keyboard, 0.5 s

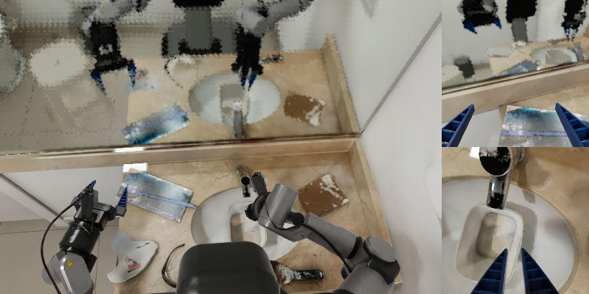R 129 1166 370, -6 95 32, 94 -6 34, 18. L -360 1043 404, 20 26 95, 98 1 -21, 101. Camera 1259, -1 89 46, 100 1 0

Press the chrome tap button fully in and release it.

R> a33 r51 w49 i5 q22 l10 x18
